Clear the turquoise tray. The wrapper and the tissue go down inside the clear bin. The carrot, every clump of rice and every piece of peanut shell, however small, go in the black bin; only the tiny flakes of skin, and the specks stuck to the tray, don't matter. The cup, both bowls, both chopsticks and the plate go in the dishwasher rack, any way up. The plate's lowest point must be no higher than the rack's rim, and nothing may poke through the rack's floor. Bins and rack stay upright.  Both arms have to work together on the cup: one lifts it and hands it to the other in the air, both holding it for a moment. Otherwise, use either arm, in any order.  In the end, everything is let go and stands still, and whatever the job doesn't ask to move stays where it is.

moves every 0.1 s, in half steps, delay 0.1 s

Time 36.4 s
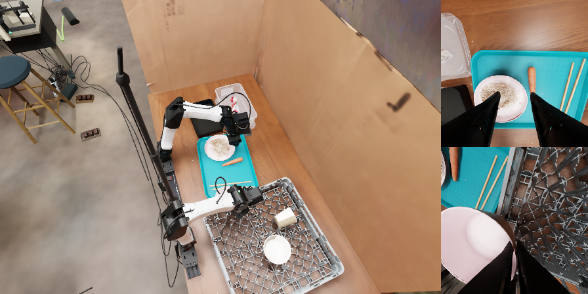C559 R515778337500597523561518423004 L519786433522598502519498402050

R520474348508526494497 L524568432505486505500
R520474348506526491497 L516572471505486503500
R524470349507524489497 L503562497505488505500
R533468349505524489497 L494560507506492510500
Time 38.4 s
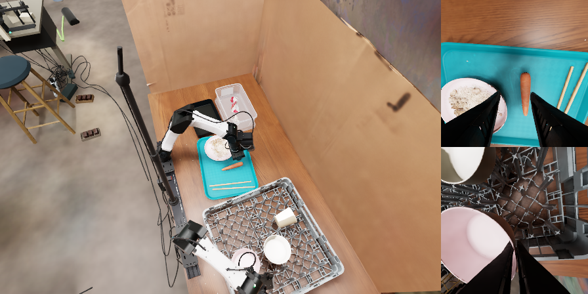C559 R526783268513597522514520403004 L522800421519598506525501403050

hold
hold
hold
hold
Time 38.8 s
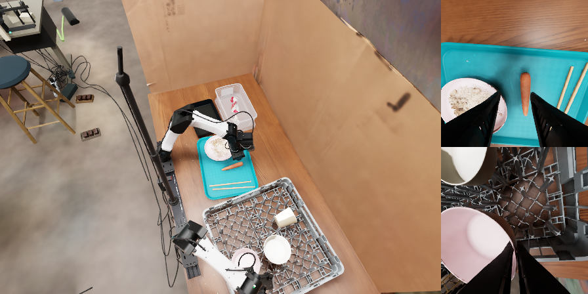C559 R526783268514596523514521403004 L522800421519598506525501403050

hold
R499512498498500501497 L494508482498496500500
R497528495 L487516462498492500500
R495538497495500503497 L480538458498490501500
R493542496495500505497 L474556464499488504500
R490528498494500507497 L479568484501490504500
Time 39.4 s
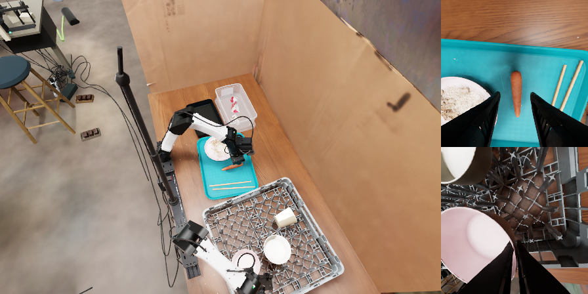C559 R526787268516596522514519403004 L522803415521598505526499403050

R492514498497500505497 L482574499501492504500
R497506497497500505524 L482570506501494504500
R499504498497500503524 L482560508502496507500
R502460486492500498515 L484538506503498505460
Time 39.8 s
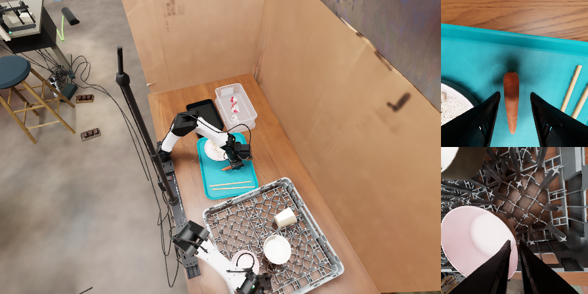C559 R526789268515597521514519403019 L521813413521598505529499404050

R506416475487500493500 L486520507501498504460
R507388498486498490500 L488510505501498502472
R506382526485496488500 L488508505501498502475
R490434588488498497500 L488508505501498502475
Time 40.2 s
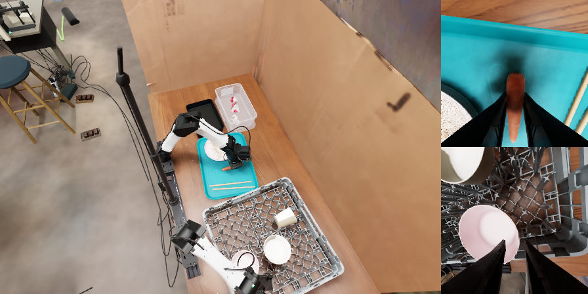C559 R525780268515597520514517403027 L520816413520598506529500404025

R488484635491500504500 L488508505501498502475
R480516658495506511500 L508460500499498496490
R482524650495514513500 L527412492499498489490
R488518643493520511500 L530364489499498487490
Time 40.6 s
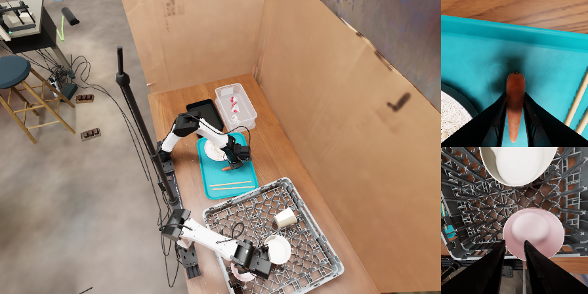C559 R523776291513598517522514403027 L519815414518598506529501404025

R488514643491522510500 L543322486497500479490
R490512644490522508500 L507348537499496481490
R490512644488524505500 L466398590500494485490
R492510643487524503500 L432450629501494494490
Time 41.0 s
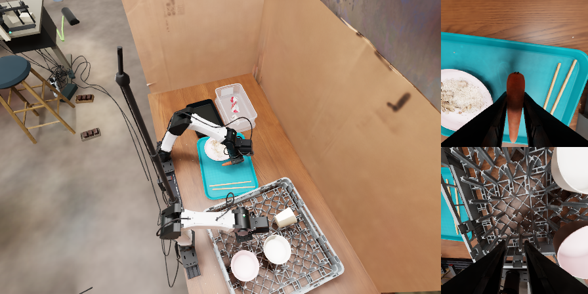C559 R521779318509599514523512403027 L520798415521598506531500405025

R492512643486526505500 L416482643
R502512643487526503500 L420486634501504496490
R513502650488524497500 L427480630500510492490
R511502651489522495500 L428474628499510489490
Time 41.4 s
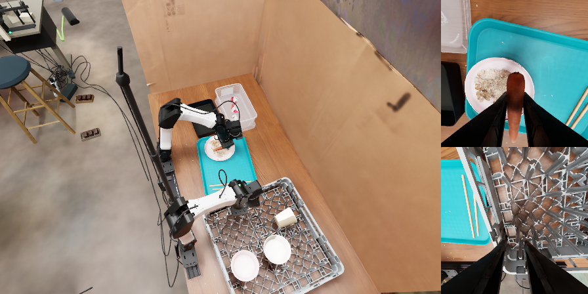C559 R518782344503600508520507402027 L505797440518598510539503408025

R506506654491520496500 L430474629499512489490
R489520648491520496500 L430474629499512489490
R475532644491518496500 L432476629501514488490
R469550622491516494500 L440488615501516488490
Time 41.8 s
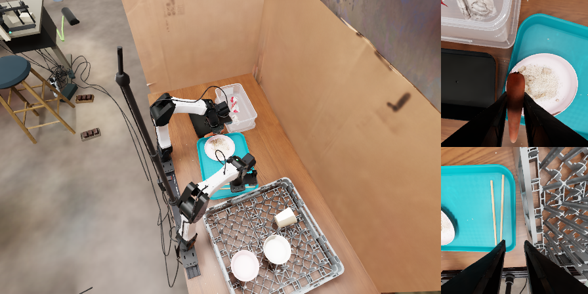C559 R516786371503600504517504402027 L492796464519598511543501410025

R473562607493514494500 L445502600501516488490
R487560565496514493500 L469520556501518490490
R501554535498512491500 L487540519498518493490
R509536513498510491500 L500542494495516497490
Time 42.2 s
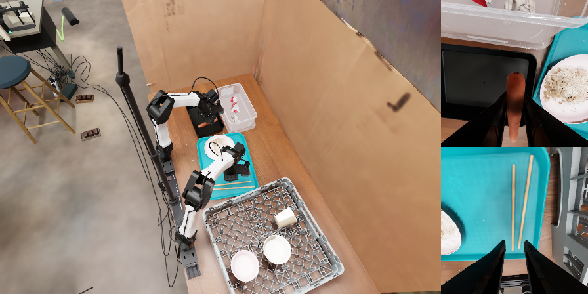C559 R510796386502600502514502401027 L483798481523596513543502410025

R502536499493506496500 L500530492495512497490
R501528496490504498500 L503510497495508495490
R499522496491502496500 L502500499495506495490
R499516496493502496500 L502498499497504495490
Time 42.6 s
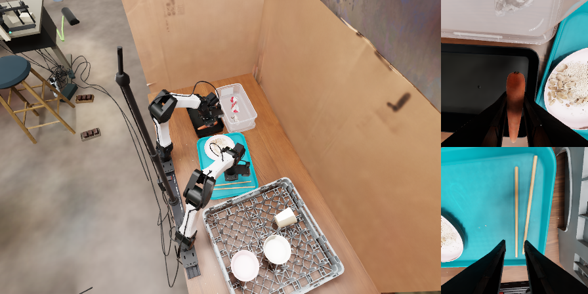C559 R511800387504600503511502401027 L483803480523597511539501408025

R499514496493500496500 L502496499497504495490
R500512498493500496500 L502496499497504495490
R500512498493500496500 L502496499497504495490
R500510498495500497500 L502496500
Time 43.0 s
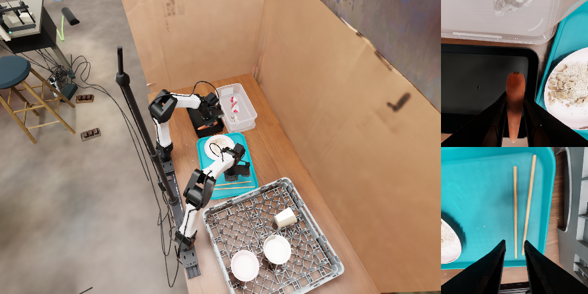C559 R511800387504600502511501401027 L483803480524597511538501408025

R500504500 L502496500
L502496499
hold
hold
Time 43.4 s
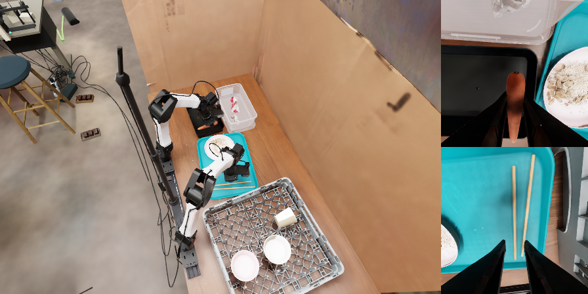C559 R511801387505600500511499401027 L483803480525596509537499407025

hold
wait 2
R500526502 L497514503
R501550504 L494530507
R496572499 L488552507500502502490
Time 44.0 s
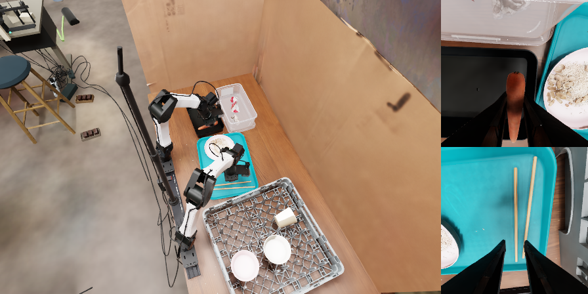C559 R512803388507600501511500401027 L483804480526596510537500407025

R493580494 L483568504497504505490
R494570492 L482568499497506505490
R496560493 L484556498497506505490
R496534493 L490534498
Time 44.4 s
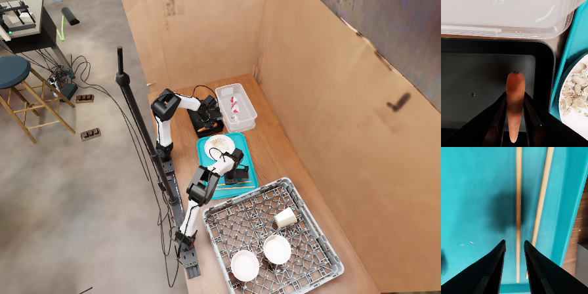C559 R511816388506600501511500401027 L482812482526596510536500407025

R498516493 L495520497
R498506493498498500474 L497512497498502501515
R498506493498498500474 L497510497498500501515
R498506493498498501493 L508466508503500497513
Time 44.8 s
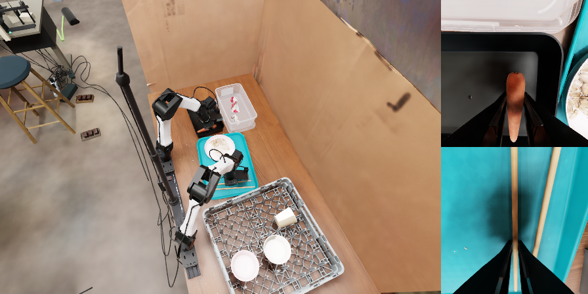C559 R511818388506600500512500401007 L481814482526596510535500406032

R498506493500498502494 L519422521508500492500
R506458508505498497494 L531380500511500490500
R513412522512498495495 L549344486518502486500
R515362522512500493495 L547390430517498496500
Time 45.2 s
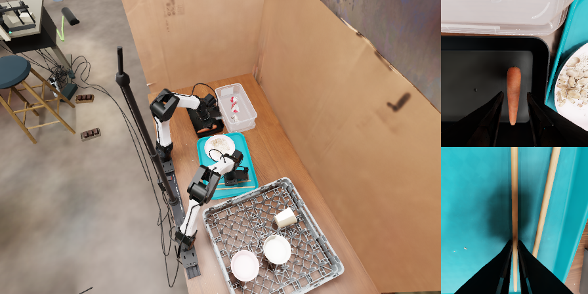C559 R511818387505600499512498401006 L481806480525596508534499406039

R521316532519500490495 L542448385515494506500
R521306524519500490495 L536484367515486512500
R517318506514498493495 L529496371517476515500
R526368455509492496495 L530490382523472514495
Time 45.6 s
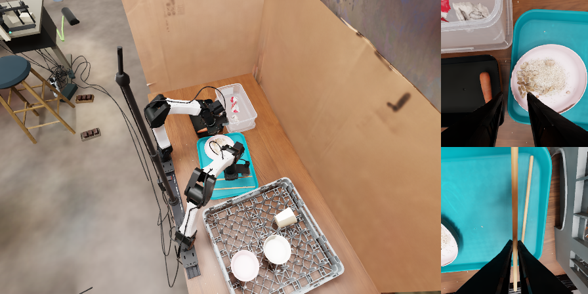C559 R511797386504600496512496401006 L491796459524596512526505404039

R540404415511486497495 L534484385526470511495
R555430374511482497495 L547476388530470506500
R555450351507478498495 L561472390529470499500
R551462350507472498495 L560486404528472497500
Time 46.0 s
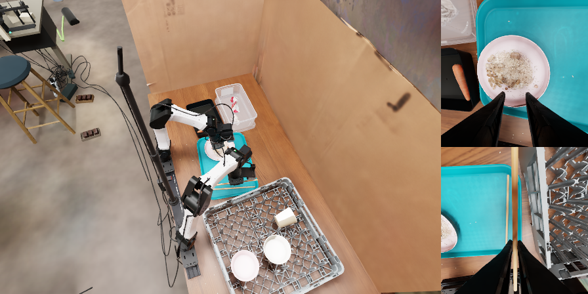C559 R517785371504600497514497401006 L495796434512597521527517405035

R548464353509468498495 L557502416527474492500
R550464354509466496495 L537520454521478491500
R551464356509464496495 L522532485515482491500
R546480371509464496495 L517524506513486491500
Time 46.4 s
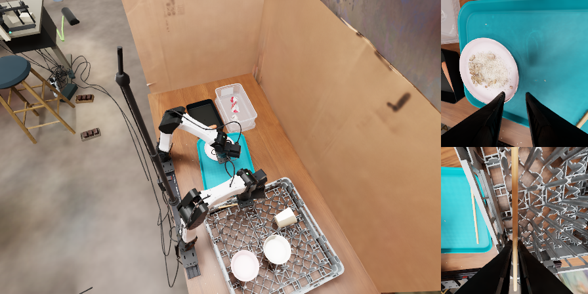C559 R526783344503600497522497402006 L502799419509595530532526409035

R540494384507464496495 L508522510512490495500
R522514431507470496495 L499516510511492499500
R510526470508476494495 L498510510510494501500
R499520496507482496495 L498504510509496498500
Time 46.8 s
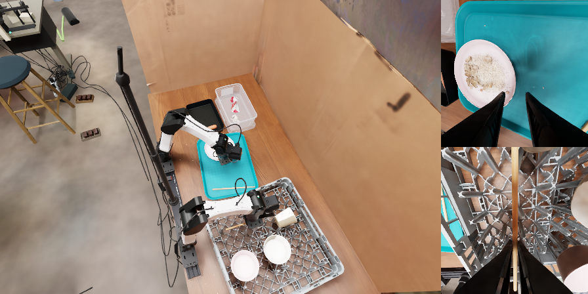C559 R532786325503600498532498405006 L503802419511594531536526410035

R500508502507490496495 L500504508509496498500
R503492503508494494495 L498502508509496498500
R503486503507498496495 L500502508509496498500
R503482503507500496495 L500502508508496500500
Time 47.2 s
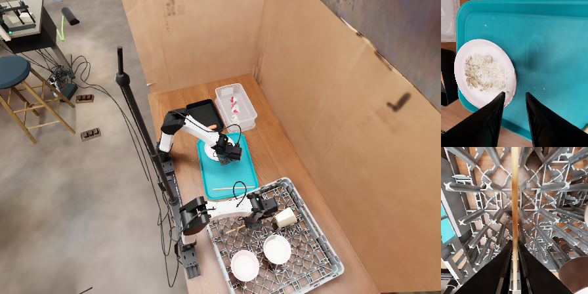C559 R531791325502600499538498408006 L503802420511594532537527411035

R505482503508500494495 L499502506506498501500
R505482503508500494495
R505482503508500494495
R503482503507500496495
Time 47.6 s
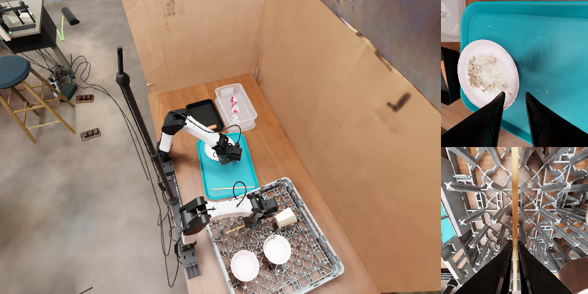C559 R531791325502600500538499408006 L503803421510593535538529412035

R504484501505500495495
R504490501
R504492501
R504496501
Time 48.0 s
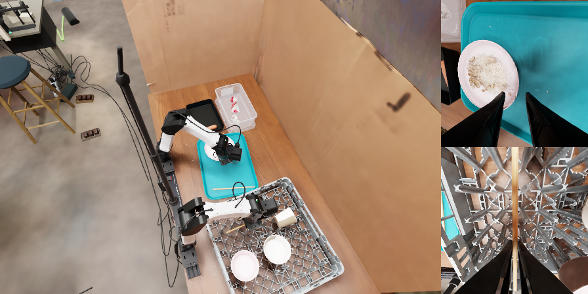C559 R531789326504600502538501408006 L503803421510593536538529412035

R504496501
R504496501
R504496501
R504496499
R504496501
R504498501
R504498501 L502498499
R502498500 L502498499
R502498500
R502526507 L506518501499500498495
R501554511 L509536504499500498495
R492584508 L505554512
R471608501495502513495 L493566519500502506500
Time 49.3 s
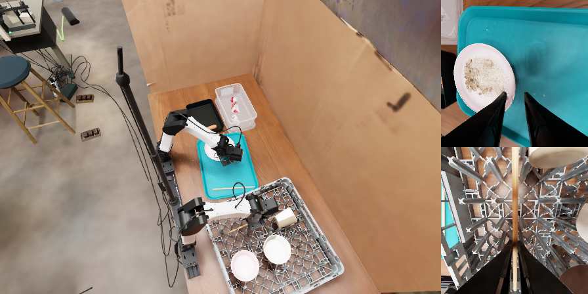C559 R536791327511599505538500408006 L506805420514593535539527412030

R467610500494502517495 L483564525502502509500
R465604499494500517495 L482558528502500509500
R467576500494500515495 L484540523502500507500
R467552500496500515495 L483526518502500507500
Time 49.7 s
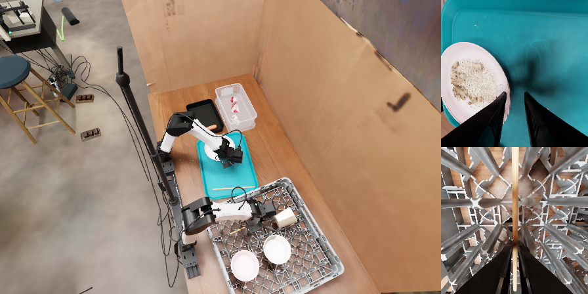C559 R536803327510599505538500408006 L507813422513593535539528412030

R469536498495500513514 L482516514500500506500
R471534499495500511514 L484512514
R485494500496500507510 L484512514
R501456496495502503500 L484512514
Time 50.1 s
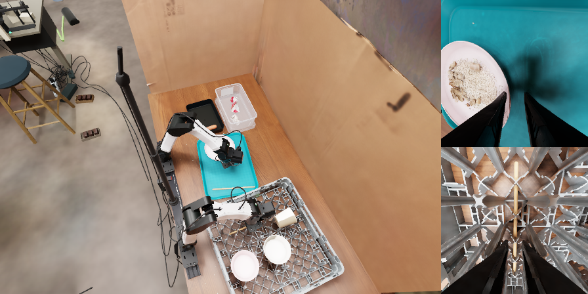C559 R535804329509599506539502408019 L507814422512593535538528412030

R505404497 L487510509501500504480
R518362503500502492500 L493506504500502502480
R503366528501506490500 L498502501500502500487
R491386551502510490500
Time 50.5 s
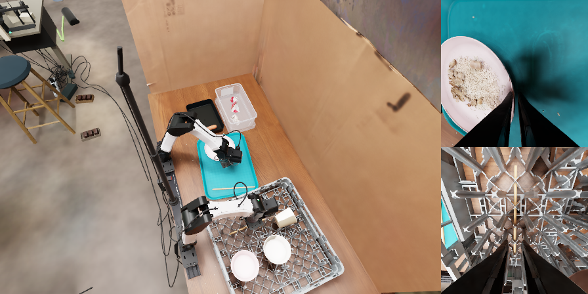C559 R533790328504600503539502408019 L505815424511593536538529412009

R475442580500516498500 L500498500500500500493
R469480595500522500505 L500498498498500500495
R466502599500528502507
R465510594497534503500
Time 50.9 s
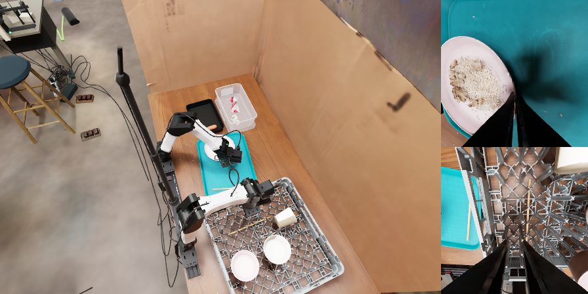C559 R529780341507600504535502406023 L505816424511593536537530412004

R468514593497536503500 L516454494498500493500
R468514593497536503500 L533410492496500484497
R469516595495536503500 L531378500492498482497
R471518596496534501500 L533354515494496476497
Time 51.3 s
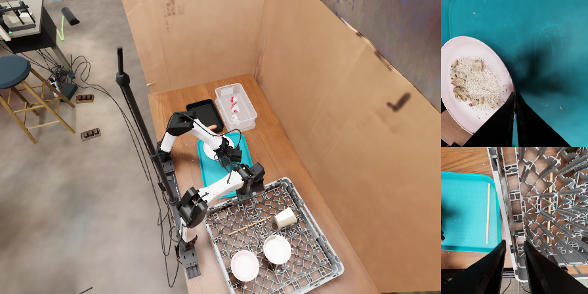C559 R524781358506600503524502403025 L504812424508594534536529411003

R470532593496530501505 L499378553489494479497
R469540589496528501505 L468414583486496484497
R472560575496522501500 L449438602480498489497
R476574568499518498500 L444452603477500492497
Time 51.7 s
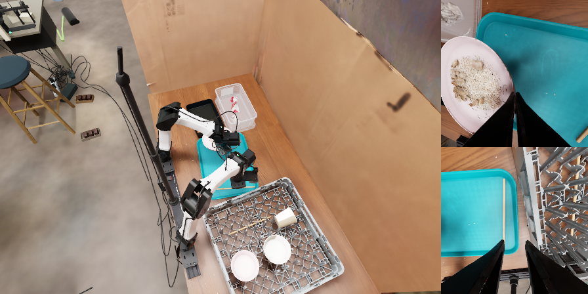C559 R518786373505600501513501401030 L502796433515595527545518412003

R484576539496514499500 L453452595474504487497
R481580510491510502500 L456448592473506485497
R486572490488508505500 L463452571475510485497
R487558488489504503500 L474458551481512487497
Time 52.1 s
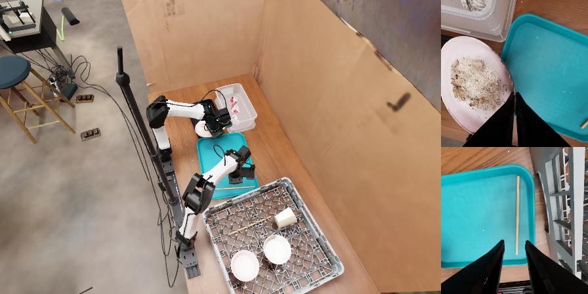C559 R517795381507600504507504400030 L492790453518597514552503415003

R488540491491502504500 L497464520488514489497
R488530489491500502500 L511464505497514487497
R488526491491500502500 L520464501501510488497
R488526489491500504500 L519464505505506489497
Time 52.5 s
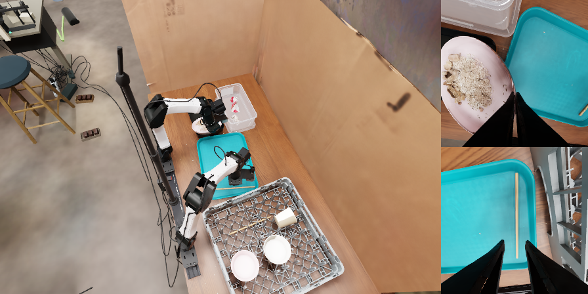C559 R517798381507600504505503400030 L488790456518598504550495413003

R488524491491500504500 L516464508505504489497
R488524491491500504500 L516464510507502489497
R488522491491500502500 L514468508506502491497
R491514494 L509478506503502495497
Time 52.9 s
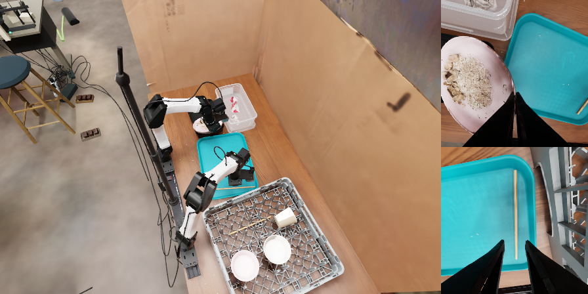C559 R516800381506600501505501400030 L489787457522598505548494412003

R497506495 L503492503
hold
hold
hold
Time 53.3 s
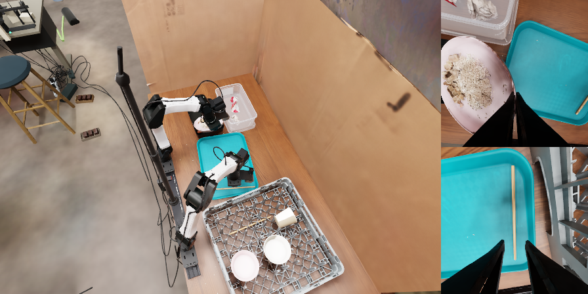C559 R515801380506600499505499400030 L490785457523597506547494412003

R500526500500498500500 L498496510489496493497
R501550502 L497490518476492488497
R501570502 L500484525464488480497
R500574500 L508480525456490472497
R500564500 L513482522452492471497
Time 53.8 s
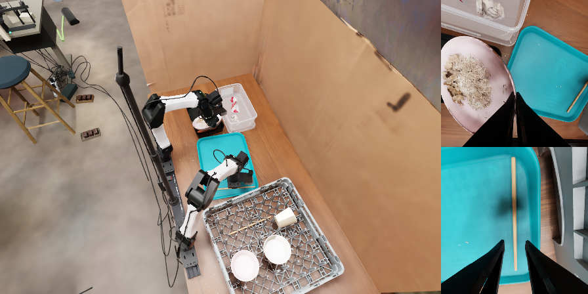C559 R516810380506600500505499400030 L488783463530595498553482417003

R500554500 L516486519448492470497
R500532500 L518486517450492469497
R500512500 L520482520455490468497
R500504500500496500470 L519478523457486466497
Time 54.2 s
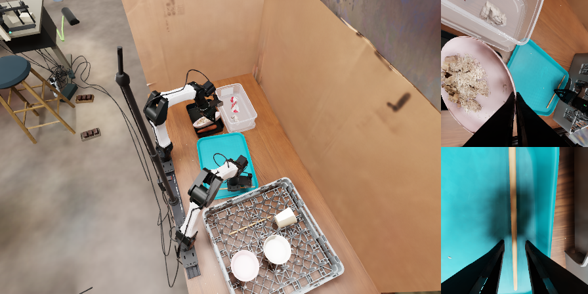C559 R515818380506600499505499400030 L488779470544588482556457429003

R500504500500496500470 L518478525460484465497
R500504498500498500492 L515478529461480465497
R500504498500498500495 L514476533461478465497
R509456513505498497495 L513474538461474465497
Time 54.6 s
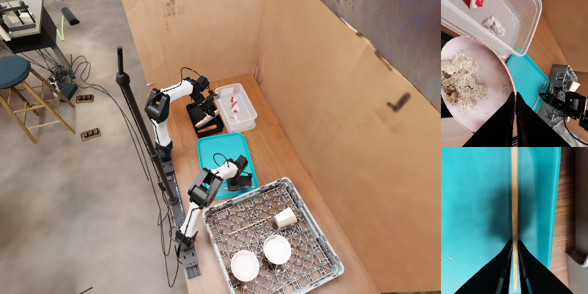C559 R515818380506600500505499400006 L487776476559577475555439444003

R520408526512498493495 L512474540462474463497
R522356526513498491495 L509476537464472464497
R525312533519498488494 L504480534464472464497
R524304519518498488494 L495488526462470463497
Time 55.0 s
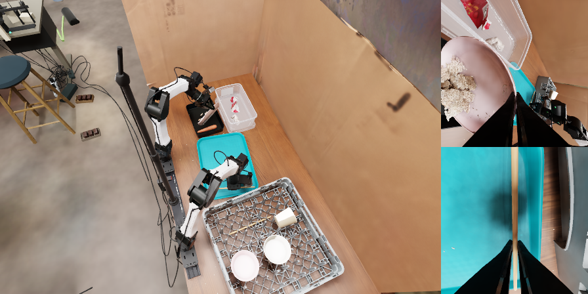C559 R514810379503600495506495400006 L487771486575563479551425458003

R520318501515498491495 L487498517458470464497
R530370446510488494495 L481496512456468462497
R544410400512480495494 L475486508459466458497
R557434360511474497495 L470486503460464457497
